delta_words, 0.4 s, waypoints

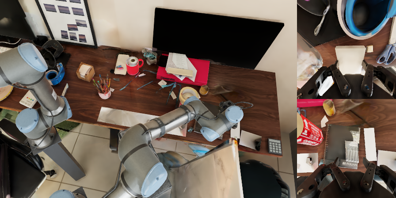R 400 1249 568, 7 96 27, 97 -1 -23, 82. L -685 1285 821, -13 96 -26, 90 0 -44, 75. Camera 1326, 0 86 51, 100 0 0

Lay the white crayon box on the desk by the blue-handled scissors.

R right 3 down 8 ccw 1 open 1 L down 4 near 1 ccw 1 close 40
